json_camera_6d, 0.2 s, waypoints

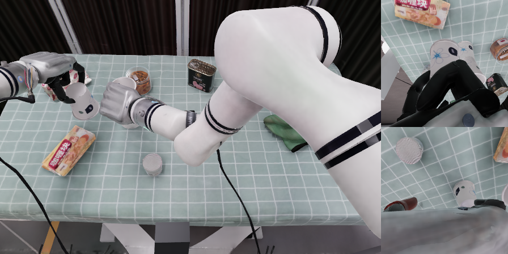R -157 -29 674, 4 38 92, -93 -32 17, 89, tips -19 80 134, -25 154 144, -26 81 86, -46 82 82, -62 81 71. L -286 -85 653, 35 57 74, 16 -82 55, 42, tips 8 94 121, 24 129 145, 27 81 88, 40 86 67, 56 85 55. Camera 707, 2 -56 -83
{"right": {"position": [-0.157, -0.029, 0.674], "rotation": [-0.360, 0.868, -0.342, -0.932, -0.318, 0.175], "gripper": 0.089, "thumb": [-0.019, 0.080, 0.134], "index": [-0.025, 0.154, 0.144], "middle": [-0.026, 0.081, 0.086], "ring": [-0.046, 0.082, 0.082], "little": [-0.062, 0.081, 0.071]}, "left": {"position": [-0.286, -0.085, 0.653], "rotation": [-0.923, 0.074, 0.378, 0.162, -0.817, 0.554], "gripper": 0.042, "thumb": [0.008, 0.094, 0.121], "index": [0.024, 0.129, 0.145], "middle": [0.027, 0.081, 0.088], "ring": [0.040, 0.086, 0.067], "little": [0.056, 0.085, 0.055]}}

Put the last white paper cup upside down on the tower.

{"right": {"position": [-0.145, -0.009, 0.676], "rotation": [-0.350, 0.860, -0.372, -0.936, -0.303, 0.180], "gripper": 0.096, "thumb": [-0.019, 0.081, 0.134], "index": [-0.026, 0.154, 0.144], "middle": [-0.026, 0.081, 0.086], "ring": [-0.046, 0.082, 0.082], "little": [-0.062, 0.081, 0.071]}, "left": {"position": [-0.272, -0.105, 0.644], "rotation": [-0.925, 0.074, 0.372, 0.155, -0.821, 0.549], "gripper": 0.038, "thumb": [0.008, 0.094, 0.121], "index": [0.024, 0.129, 0.145], "middle": [0.027, 0.081, 0.088], "ring": [0.040, 0.086, 0.067], "little": [0.056, 0.085, 0.055]}}
